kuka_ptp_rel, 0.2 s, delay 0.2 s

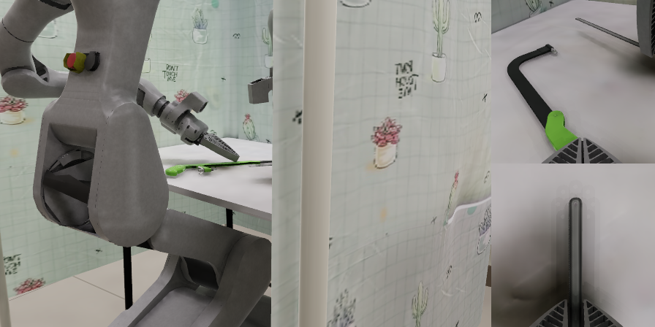R joints 39 -35 -129 -122 14 -24 55, 394 -87 43, 1 0 -100, 59 81 0, 10. L joints 84 51 4 -109 -21 14 -54, 433 109 24, 29 -80 -52, -94 -34 -1, 0. Camera -610 -703 288, 79 58 -21, 59 -80 -1

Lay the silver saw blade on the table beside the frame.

R: PTP_REL {A1 -1.07, A2 0.52, A3 -0.18, A4 0.68, A5 -0.44, A6 -0.19, A7 -0.64}
R: GRIP(3.7)
